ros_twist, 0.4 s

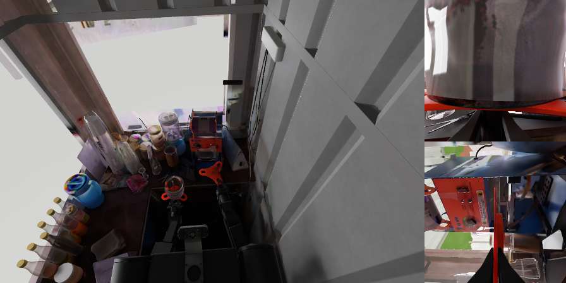R 477 -119 186, 99 15 6, 5 3 -100, 3. L 495 163 51, 86 -5 50, -1 -100 -8, 18. Camera -100 -62 1188, 67 -2 -75, -7 -100 -3

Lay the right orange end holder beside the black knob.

right_twist: {linear: {x: 0.029, y: -0.100, z: -0.061}, angular: {x: -0.01, y: 0.04, z: -0.27}}
right_gripper: {position: 0.000}
left_twist: {linear: {x: 0.000, y: 0.000, z: 0.000}, angular: {x: 0.00, y: 0.00, z: 0.00}}
left_gripper: {position: 0.000}
